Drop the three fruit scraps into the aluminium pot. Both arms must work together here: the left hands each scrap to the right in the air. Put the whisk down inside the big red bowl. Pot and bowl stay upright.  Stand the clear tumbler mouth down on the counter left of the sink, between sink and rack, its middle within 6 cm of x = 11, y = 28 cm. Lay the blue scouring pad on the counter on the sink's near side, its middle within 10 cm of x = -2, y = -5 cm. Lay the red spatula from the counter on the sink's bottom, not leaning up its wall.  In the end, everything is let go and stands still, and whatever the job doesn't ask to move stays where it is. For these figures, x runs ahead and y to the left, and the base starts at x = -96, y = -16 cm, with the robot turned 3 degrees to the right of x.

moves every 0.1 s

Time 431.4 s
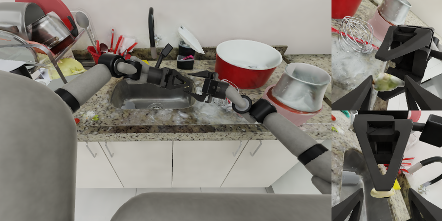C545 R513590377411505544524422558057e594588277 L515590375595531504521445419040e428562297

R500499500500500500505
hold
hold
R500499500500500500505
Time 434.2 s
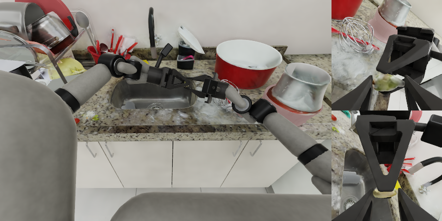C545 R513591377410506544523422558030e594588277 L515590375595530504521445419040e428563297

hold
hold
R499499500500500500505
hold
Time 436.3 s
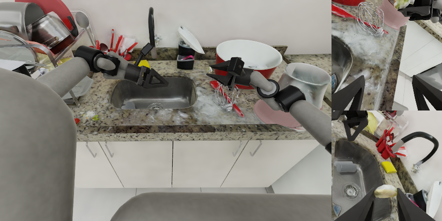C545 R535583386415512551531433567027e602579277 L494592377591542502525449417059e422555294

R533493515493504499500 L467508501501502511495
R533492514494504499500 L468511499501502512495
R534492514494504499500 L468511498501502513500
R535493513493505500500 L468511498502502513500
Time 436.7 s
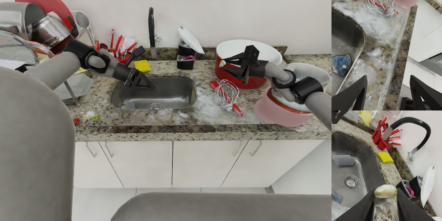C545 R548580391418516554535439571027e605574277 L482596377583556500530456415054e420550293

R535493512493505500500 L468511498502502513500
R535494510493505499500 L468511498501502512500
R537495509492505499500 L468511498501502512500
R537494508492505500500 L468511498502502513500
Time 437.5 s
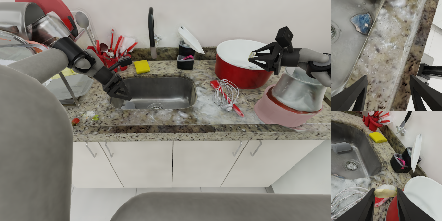C545 R575576396425528560545455577027e610564276 L459606376559581498536472411054e418543291

R538497501491505500500 L468511497501502513500
R538498499491506500500 L468511497501502513500
R538497498492506500500 L468510498502502512500e497499495
R538499496491505500500 L468510497502502512500e496500495
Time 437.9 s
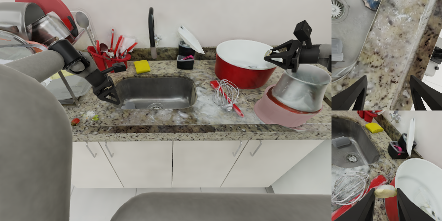C545 R589576395429535561551464579027e613560275 L446611376543590499538481410054e417542290

R539502495490506500500 L467512496501502512500
R538500494491506500500 L470511496501503512500
R537499493492506500500 L470512496500503512500
R537501492491506500500 L467512497501502513500
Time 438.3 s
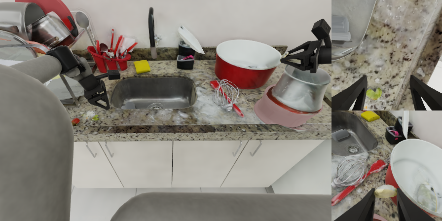C545 R603577392434543562557475578027e614555273 L435616375528596499537489408054e417542289

R535502491491505500500 L469510498501502512500
R524499494495503500500 L481505499501502507500
R520498495496503500500 L482504499502501506500
R519499494496503500500 L482505499502501507500
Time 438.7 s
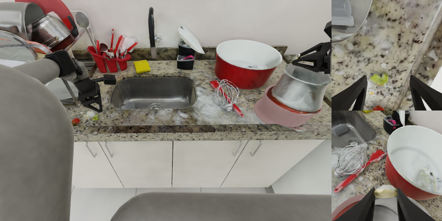C545 R611578390437548561560481577027e615552273 L427619374518598500536493407054e416542289

R521501493495504500500 L480506499501501508500
R517500495496503500500 L485505500501501506500
R514501496497502500500e500500500 L489504500501501504500
R512500496498502500500 L492502501501501503500
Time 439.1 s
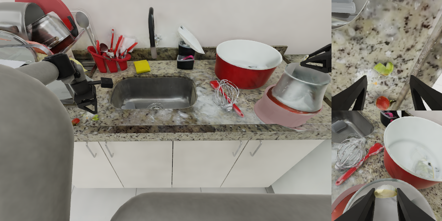C545 R617577388439550561563484576027e616551272 L422620374511599500535496406054e416541288

R510500497498502501500 L492502501501501503500
R509506495496501501500 L493503500501501503500
R510506495496501501500 L494503500501501503500
R509504496497501500500 L493502500501500503500
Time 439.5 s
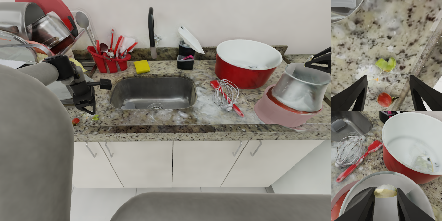C545 R620578387440552561565487575027e616551272 L420621374507600500534498406054e416542288

R507500498 L494501501
R504500499 L496501501
R503501499 L497501501
R502501499 L498500501
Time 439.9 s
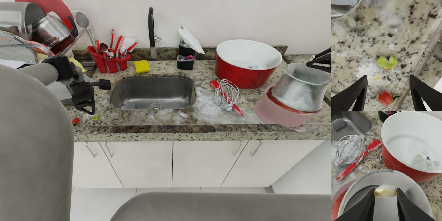C545 R621578387440552561565487575027e616550272 L419621374507600500534498406054e416542288

R503501499 L497500501
R502500499 L497500500
hold
hold
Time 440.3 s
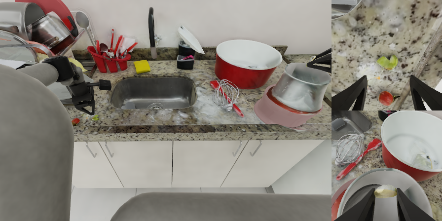C545 R622578386440552561565488575027e616550272 L419622374506600501535499406054e416542288

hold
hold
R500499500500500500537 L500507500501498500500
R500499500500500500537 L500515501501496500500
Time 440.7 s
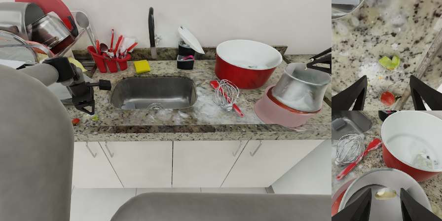C545 R622578386440552560565488575046e616550272 L418623374505600503535501406054e416542288

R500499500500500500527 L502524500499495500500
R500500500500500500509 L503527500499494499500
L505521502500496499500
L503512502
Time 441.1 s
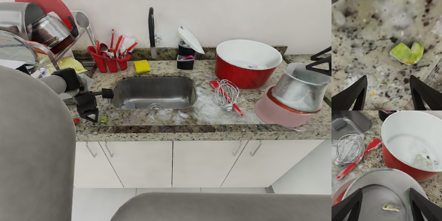C545 R622578386440553560565488575060e616550272 L419633373506600501541498409054e418547290

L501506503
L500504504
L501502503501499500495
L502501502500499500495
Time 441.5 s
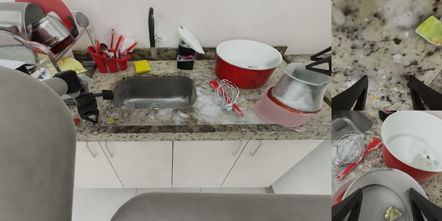C545 R622578386440553560565488575060e616550272 L418634374505600502542499409050e418549290

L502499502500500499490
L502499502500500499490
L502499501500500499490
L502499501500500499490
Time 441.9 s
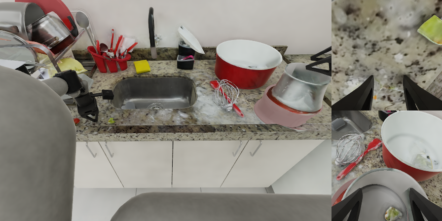C545 R622578386440553560565488575060e616550272 L418635374505600502542500409035e419549291

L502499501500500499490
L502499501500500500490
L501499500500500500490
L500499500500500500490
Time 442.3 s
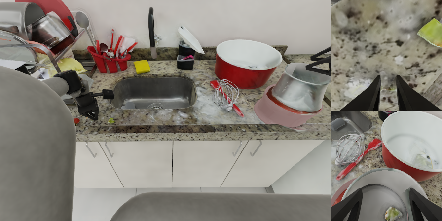C545 R622578386440553560565488575060e616550272 L418635374505600502542500409018e419549291

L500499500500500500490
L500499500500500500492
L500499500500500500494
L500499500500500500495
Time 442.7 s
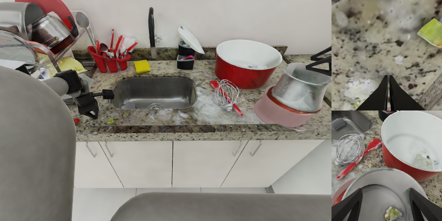C545 R622578386440553560565488575060e616550272 L418635374505600502542500409001e419549291

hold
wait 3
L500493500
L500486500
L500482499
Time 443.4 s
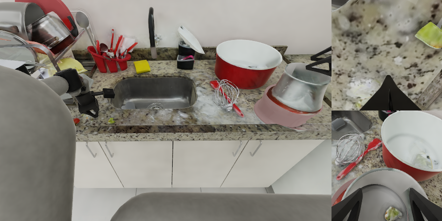C545 R622578386440553560565488575060e616550272 L419632375506600503541500409000e418548290

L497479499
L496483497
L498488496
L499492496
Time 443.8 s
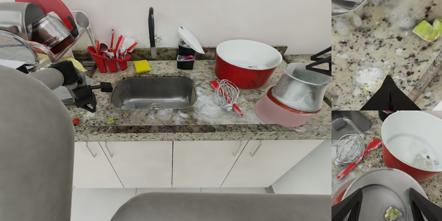C545 R622578386440553560565488575060e616550272 L419626376505600503541501409000e418545290

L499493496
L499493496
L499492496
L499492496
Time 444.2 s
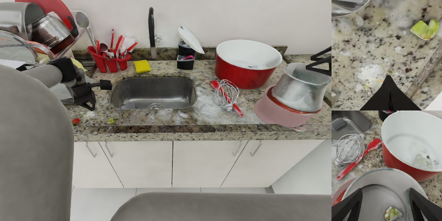C545 R622578386440553560565488575060e616550272 L419623376505600503541501409000e417543289

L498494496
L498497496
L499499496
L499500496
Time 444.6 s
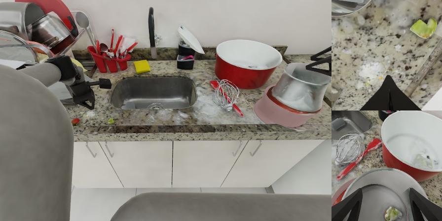C545 R622578386440553560565488575060e616550272 L419622375505600503541501409000e417542289

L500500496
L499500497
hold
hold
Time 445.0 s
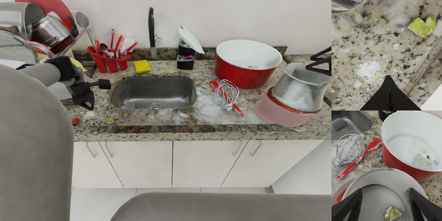C545 R622578386440553560565488575060e616550272 L418622375505600503542500409000e417542289

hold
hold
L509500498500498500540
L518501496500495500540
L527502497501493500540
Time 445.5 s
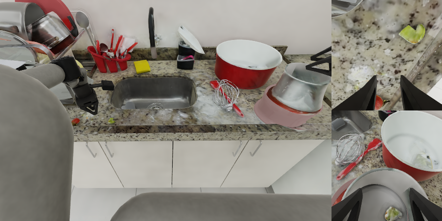C545 R622578386440553560565488575060e616550272 L423623372506600501547498412036e417542289

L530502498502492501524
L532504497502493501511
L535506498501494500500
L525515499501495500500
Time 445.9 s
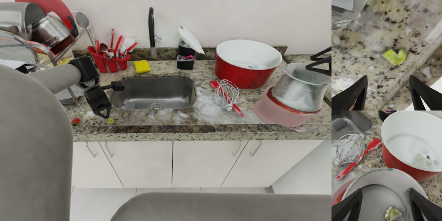C545 R622578386440553560565488575060e616550272 L434624370504600502556499417053e418544290

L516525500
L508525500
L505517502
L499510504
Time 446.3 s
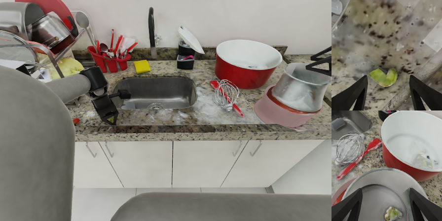C545 R622578386440553560565488575060e616550272 L437633368505600501557498418053e419549291

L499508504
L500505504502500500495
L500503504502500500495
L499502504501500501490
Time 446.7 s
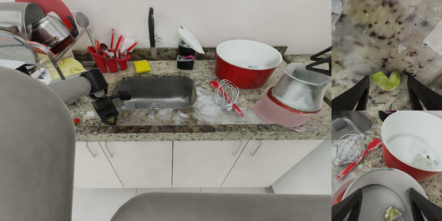C545 R622578386440553560565488575060e616550272 L437634368505600501557498418046e420550291

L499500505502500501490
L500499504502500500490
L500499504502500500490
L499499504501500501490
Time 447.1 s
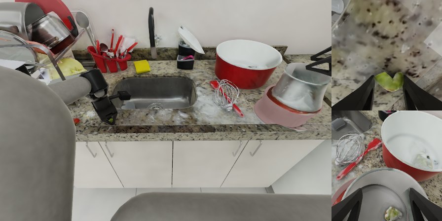C545 R622578386440553560565488575060e616550272 L437634369505600502558499418035e420550291

L500499503501501501490
L502499502501501500495
L500499501500500500495
L499493500500500500495
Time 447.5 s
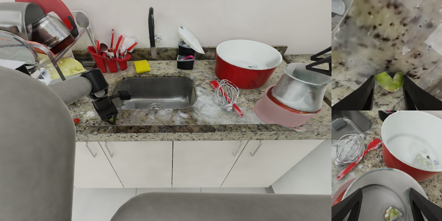C545 R622578386440553560565488575060e616550272 L437634369505600503557499418035e420550291

L501486500500500500505
L499476499
L498469499
L496473497
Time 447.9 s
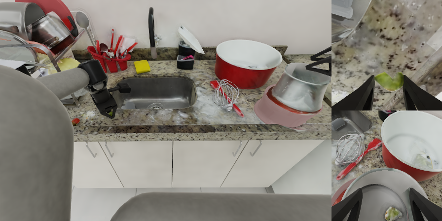C545 R622578386440553560565488575060e616550272 L438625371504600505557502418035e419546291

L497480495
L499490494
L499498494
L499501494
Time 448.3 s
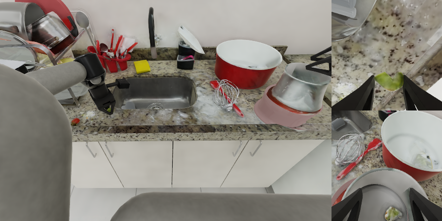C545 R622578386440553560565488575060e616550272 L438622371504600505557502418035e418544291

L499501494
L499501494
L499501495
L499500497
L499499498
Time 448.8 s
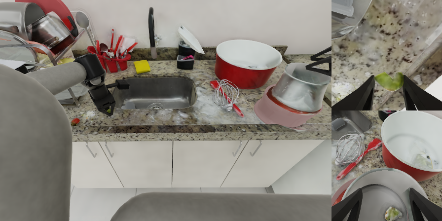C545 R622578386440553560565488575060e616550272 L437622370505600504557501418035e418543291

hold
hold
hold
hold
R491497503503499500500 L507496501500500496500
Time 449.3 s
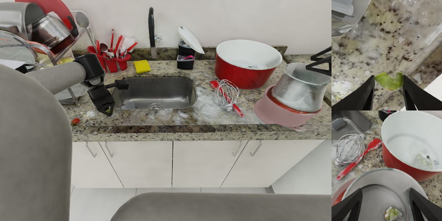C545 R622578387440552561565487575060e616550272 L437622370505600503557500418035e418543290

R482496506505497500500 L514493502500500493500
R470495509507495500500 L522488504501500488500
R466495511509494500500 L527483507501500485500
R463495511510494501500 L530483506501501484500
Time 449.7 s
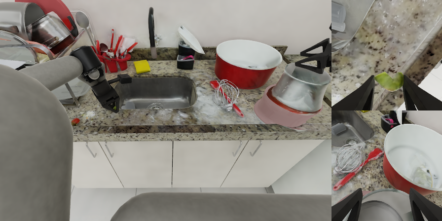C545 R612576390437546562561479577060e615553273 L446617371522598502557489419035e418543290

R464497510509494501500 L531484506501501483500
R463498508508494500500 L532484506501501483500
R463498508509494500500 L531484506501500483500
R463497506509494500500 L533483506502500483500
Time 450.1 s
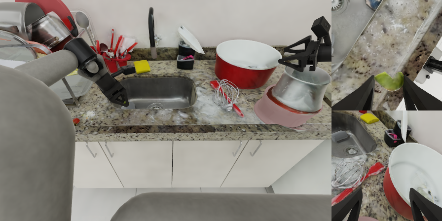C545 R598575394432539563555470578060e613558274 L458610372544590502554476419035e417545290

R463499505509494500500 L533483506502501482500
R462500503509494500500 L534484507502501483500
R462500502509494500500 L534484507501500483500
R462501501508494500500 L535483507501500482500
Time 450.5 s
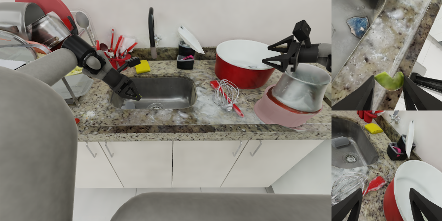C545 R585575396428532562549460578060e611562276 L471604373564577502547464419035e418549291

R462501500508494500500 L533483508502500482500
R462501498509494500500 L532483508502500483500
R462501496509494500500 L533483507502500483500
R463503495508494501500 L533482508502500483500
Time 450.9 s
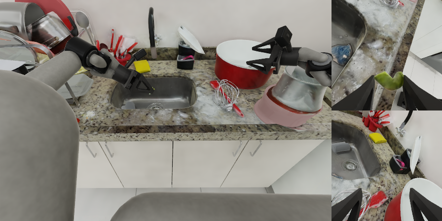C545 R571576396424526559542451576060e609567277 L484597374581559501535453419035e420555292

R463503494508494501500e491518501 L531484509502499483500
R463504492508495501500 L532485509502498483500
R463504491508495501500 L532485508502498484500
R464505489507495500500 L533488506501499487500
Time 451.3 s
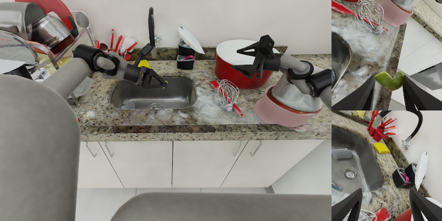C545 R557578394420520557537443573060e605573277 L497591375592540501524446419035e423562293

R465505489507495500500 L534490505502499490500e516524505
R465505487508495501500 L535494503502498493500e516523504
R466505486507496501500 L536499499501498495500
R466506485506496501500 L532501497500499497500
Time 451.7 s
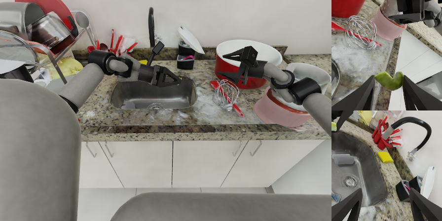C545 R544581390417516554533436569060e602578277 L510589375595531503521446419035e429569295

R467506485507495500500 L528503496
R468506485507495500500 L515502499
R467506484507496501500 L506500501
R467505484507496501500 L501500503
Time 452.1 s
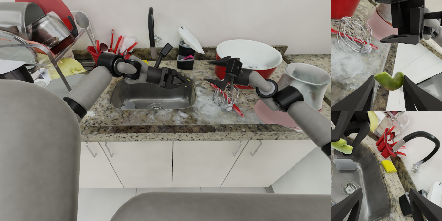C545 R533584385415512551529430566060e600582276 L515589374595530503520445419035e431572296

R467506483506495501500 L500500503
R468505484506496501500
R467504484507496501500
R470503486506496501500
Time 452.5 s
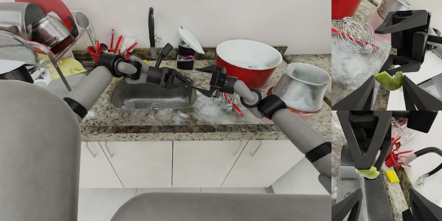C545 R519588379412509546524424561060e595587276 L515589374595530503520445419035e431572296

R475502488505496502500
R487499493504498501495
R495498496501499501495
R500499499500500501495
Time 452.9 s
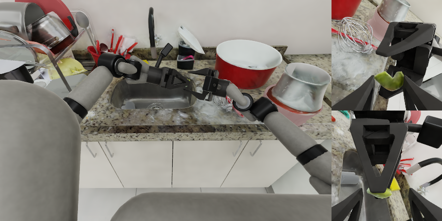C545 R514589377410506544523422558058e593589276 L515589374595530503520445419035e431572296

R500499499500500500490
R500498499500500500495
R500499499500500500490
R500499499500500500490
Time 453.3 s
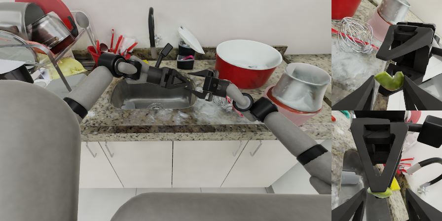C545 R514589377410506544523422558047e593589276 L515589374595530503520445419035e431572296

R500499499500500500490
R500498499500500500490
R500498500500500500490
R500499500500500501490
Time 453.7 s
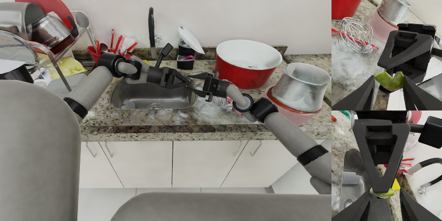C545 R514589376410506544523422558034e593589276 L515589374595530503520445419035e431572296

R500498501500500501490
R500498501500500500490
R500497501501500500490
R501498501501500500490
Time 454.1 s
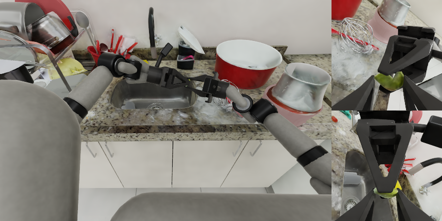C545 R513590376410506543523423559026e593589275 L515589375595530504520446419035e431572296

R501498502500501500495
R501497501501501500495
R501498501501500500495 L500499500500500500522
R501498501500500500505 L500499500500500500522
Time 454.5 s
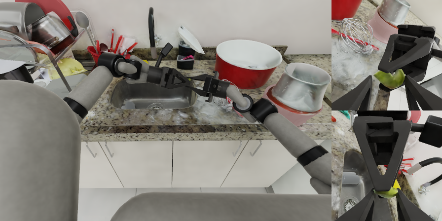C545 R514589377410506544524422558026e593589276 L515589375595530504520446419048e431572296

L500500500500500500515
R498501499
hold
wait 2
R508498503498501500500 L490497501
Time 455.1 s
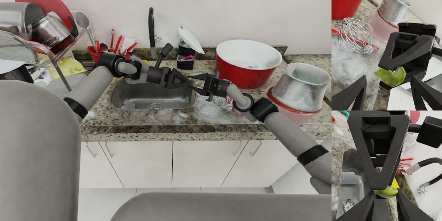C545 R514588377410505544524422558026e593589276 L515589374595530503520446419056e431572295

R517495507497502500500 L480496503
R527494512495504499500 L469497504499499502500
R531492515494504499500 L462498507499498503500
R532493515494504499500 L460499505499497505500
